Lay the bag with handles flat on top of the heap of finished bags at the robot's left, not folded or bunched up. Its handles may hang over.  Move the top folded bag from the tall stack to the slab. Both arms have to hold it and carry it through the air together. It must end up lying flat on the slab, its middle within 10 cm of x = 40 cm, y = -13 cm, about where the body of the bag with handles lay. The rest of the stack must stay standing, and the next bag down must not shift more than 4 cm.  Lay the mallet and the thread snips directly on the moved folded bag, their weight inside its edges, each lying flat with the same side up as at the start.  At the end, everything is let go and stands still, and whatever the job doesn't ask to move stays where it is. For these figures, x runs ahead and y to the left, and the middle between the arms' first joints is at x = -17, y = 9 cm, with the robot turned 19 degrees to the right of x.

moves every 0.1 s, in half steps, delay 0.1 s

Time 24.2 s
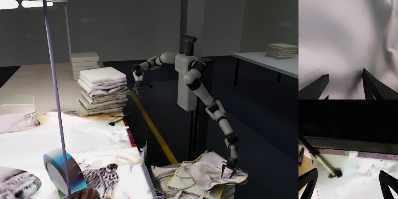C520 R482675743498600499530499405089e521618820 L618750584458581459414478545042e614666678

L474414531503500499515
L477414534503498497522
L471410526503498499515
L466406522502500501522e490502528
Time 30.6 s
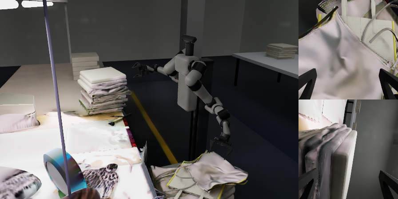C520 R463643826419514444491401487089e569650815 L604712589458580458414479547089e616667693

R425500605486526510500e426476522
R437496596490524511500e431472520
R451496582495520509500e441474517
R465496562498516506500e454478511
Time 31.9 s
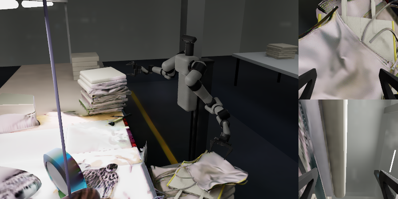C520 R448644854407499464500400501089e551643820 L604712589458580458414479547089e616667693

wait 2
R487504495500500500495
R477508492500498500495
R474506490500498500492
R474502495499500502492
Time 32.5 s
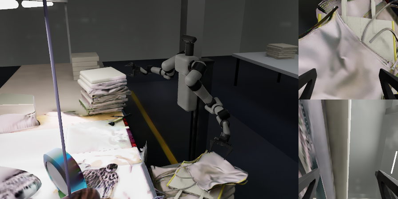C520 R444646852407500463499400501083e548643820 L604712589458580458414479547089e616667693

R474504495499500502492
R475506493499500502492
R474504495499500502492
R475504493500500500492
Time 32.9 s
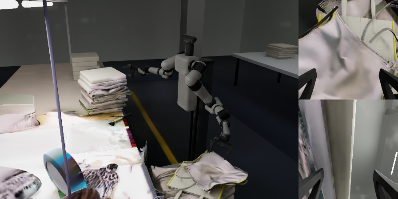C520 R439647850407500463500400501070e544641820 L604712589458580458414479547089e616667693

R485500499500502500492e478504490
R486496497499502502492e477504487
R483500494497500501493
R481506493
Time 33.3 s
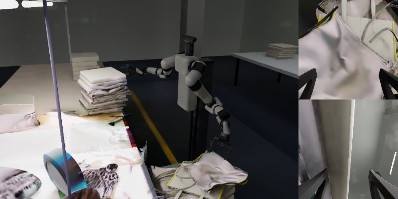C520 R435646849407500463501400500059e540641819 L604712589458580458414479547089e616667693

R482502496
R484494496
R486494497
R488498498
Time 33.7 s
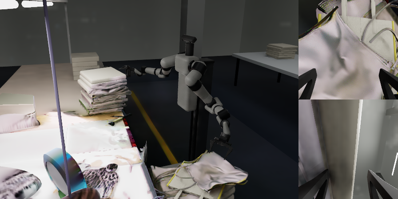C520 R431648847407500462499400501055e537640818 L604712589458580458414479547089e616667693

R488500498e481502489
R490498498e479502488
R489496496
R492502497
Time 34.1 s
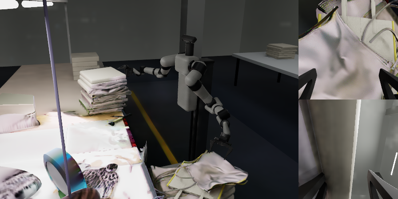C520 R428647847407500463500400500055e534640817 L604712589458580458414479547089e616667693

R492502497
R491504495
R494504493
R495508496500500500495
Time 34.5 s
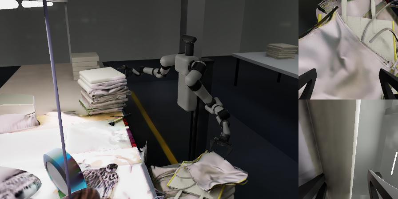C520 R427647846407500463500400501055e533639817 L604712589458580458414479547089e616667693

R499512497500500500495
R501512498500500500492
R501514498500500500492e488502491
R501516498500500500492e486500491
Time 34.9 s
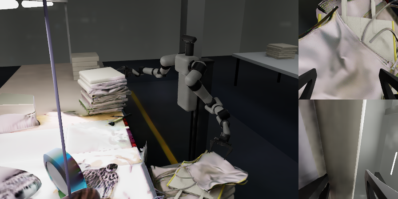C520 R426648846407499463500400500047e532639816 L604712589458580458414479547089e616667693

R500512500498500499492
R502510501498500499492
R502506501498500499492
R503504499498500499492
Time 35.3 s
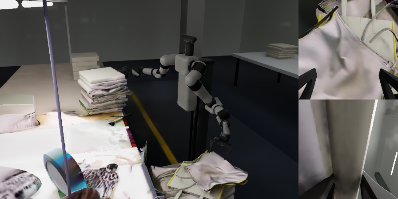C520 R426650846407500463500400500032e530639816 L604712589458580458414479547089e616667693

R503502499498500499492
R502500501497500501492
R504502501497500501492
R502500501500500500492
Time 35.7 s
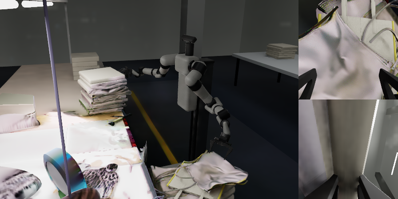C520 R426650846407500463500400500023e530639815 L604712589458580458414479547089e616667693

R502502501500500500492
R501500498500500500495
R501500498500500500506
hold
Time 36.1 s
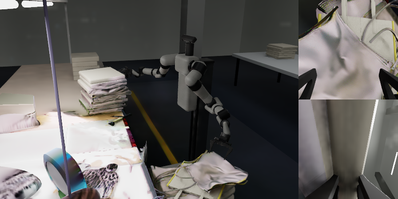C520 R426650846407500464500400500023e530639815 L604712589458580458414479547089e616667693

hold
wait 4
R510500495
R519500488
R526502482
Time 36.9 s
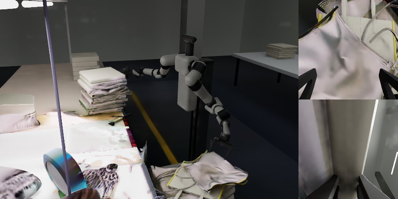C520 R428650846407500464500400500022e532641815 L604712589458580458414479547089e616667693

R525502477
R525502477
R524502475
R524502475
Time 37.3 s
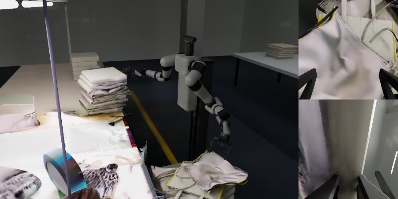C520 R433650843406500465500400500022e539648812 L604712589458580458414479547089e616667693

R523502479
R522502480
R523502479
R525502479
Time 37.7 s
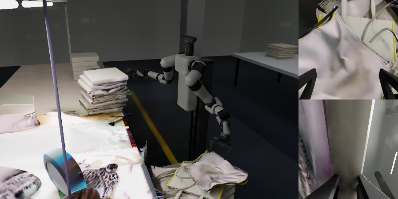C520 R437650839407500464500400500022e544653809 L604712589458580458414479547089e616667693

R525502479
R524502481
R524502481
R521502482
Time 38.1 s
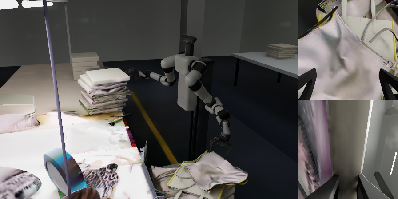C520 R442650836407500464500400500022e549657806 L604712589458580458414479547089e616667693

R519502483
R513502488
R507496494500498500529
R501490496500498500529
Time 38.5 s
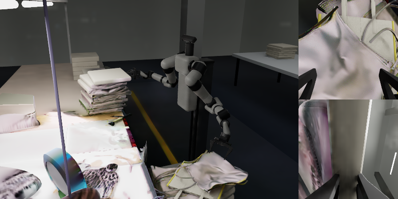C520 R446650834407500464500400500026e553659804 L604712589458580458414479547089e616667693

R492490493500492500518
R486492491500486500500
R482496491500484500500
R481492493501486503500
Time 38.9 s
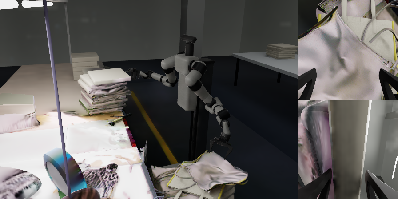C520 R445650833409501459499400501048e552657806 L604712589458580458414479547089e616667693

R484492492501486503500
R486494493502488501500
R485496495502488501500
R485494495502488501500
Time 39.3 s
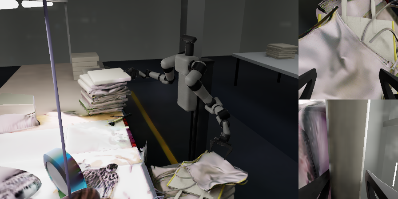C520 R443650832412500452500400501048e548653810 L604712589458580458414479547089e616667693

R485494495502490501500e484470526
R488492493501490503500e488468527
R489498496502490501500
R489496500500490500500
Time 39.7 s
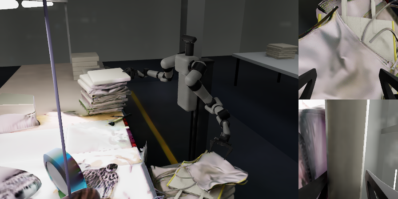C520 R441649830416499445501400501049e544648814 L604712589458580458414479547089e616667693

R491498497500492500495
R492498497502496501495
R495506496502498501492
R499506497500500500492e504496506
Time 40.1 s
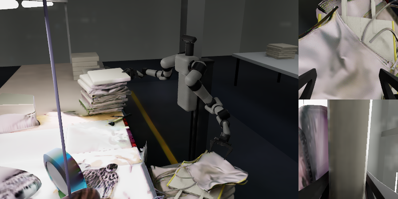C520 R440650831418499442500400501043e541645816 L604712589458580458414479547089e616667693

R499500497500500500492e506496507
R498500499500500500492
R497498497500498500492
R497498497500498500492
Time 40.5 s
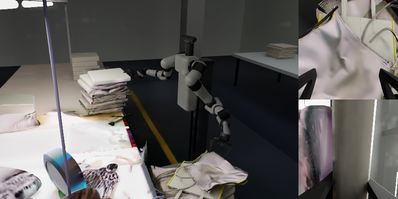C520 R440651831418500442500400501034e541645816 L604712589458580458414479547089e616667693

R497496497502498501492
R498498499502500501495
R498498499500500500495
R498498499500500500506
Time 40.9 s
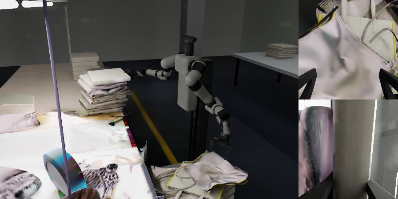C520 R440651831419500442500400501032e541644817 L604712589458580458414479547089e616667693

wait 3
L494500498501502503500e499500497
L478502496501504504500e498502495
L451506493499508508500e492504493
L421506490497514514500e487506489
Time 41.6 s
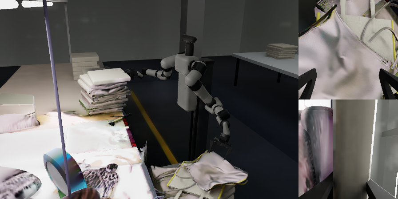C520 R440651831419500442500400501032e541644817 L602713590456580460415477547089e615667693

L393502484493518519500e482508485
L373498486492520523500e477510481
L353494489492522527500e472510477
L334484493493524531500e469510474
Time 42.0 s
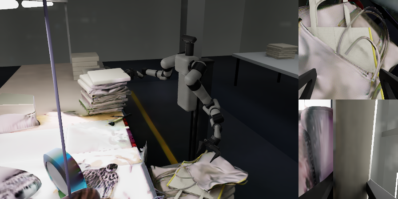C520 R440651831419500442500400501032e541644817 L580715589441572464425467558089e612668691

L316476501492526533500e465510472
L302460506491526537500e462510471
L291444517491528542500e456510469
L288426531490528545500e454508468
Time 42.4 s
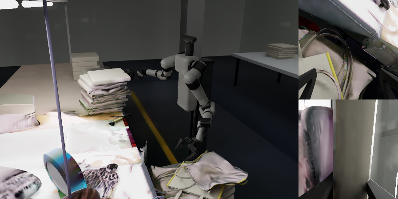C520 R440651831419500442500400501032e541644817 L542710592419553475448454572089e605670686

L287410546491526548500e453506470
L290394562496526552500e450504469
L298378575498526552500e447500466
L311364586500524553500e446498467
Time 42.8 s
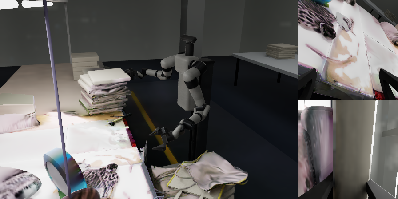C520 R440651831419500442500400501032e541644817 L504696602404525489477444580089e596672682

L325352600504524553500e444494467
L344346611511524551500e443492469
L364340621514524550500e443488470
L385340628517524547500e445486471
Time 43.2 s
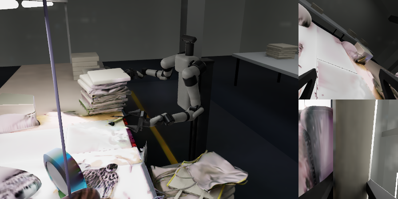C520 R440651831419500442500400501032e541644817 L465663628402483509518438576089e584671675

L406346634521524542500e446482472
L425354636526524535500e448480474
L441366638529526530500e447478476
L458380638530526524500e451474478
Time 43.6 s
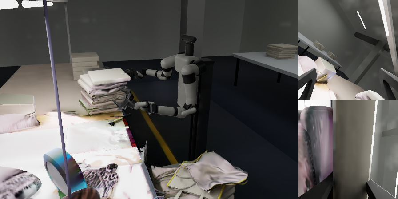C520 R440651831419500442500400501032e541644817 L446633658414453520549435558089e573667671

L471398638531526515500e453472476
L481414638531528507500e457470478
L490434637528528500500e458470480
L498454633525528494500e462468482
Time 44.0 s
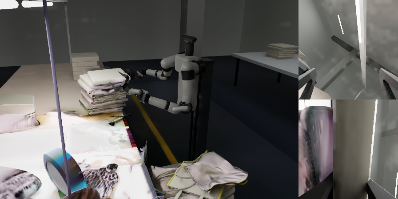C520 R440651831419500442500400501032e541644817 L441613688424440524565429529089e564662668

L504474634523528489500e464468482
L512492630520526482500e466468483
L520508625515526476500e470468483
L525524618510524474500e474468484
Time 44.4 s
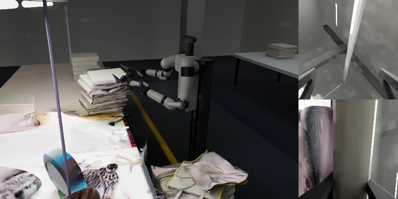C520 R440651831419500442500400501032e541644817 L444609717423443529560420502089e557657665

L530542609506522472500e476468485
L535556602503522469500e478470485
L539566591497518467500e482470485
L542572577495516468500e484472486
